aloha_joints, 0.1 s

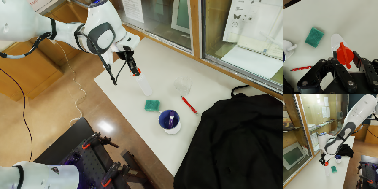R joints 12 23 0 -118 0 142 37, 581 122 201, 0 0 -100, 45 90 0, 41. Camera 386 -399 703, 18 60 -78, 70 -64 -33
[0.210, 0.406, -0.004, -2.068, 0.001, 2.484, 0.641, 0.47]

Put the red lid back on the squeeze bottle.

[0.215, 0.403, -0.013, -2.071, -0.002, 2.483, 0.645, 0.01]
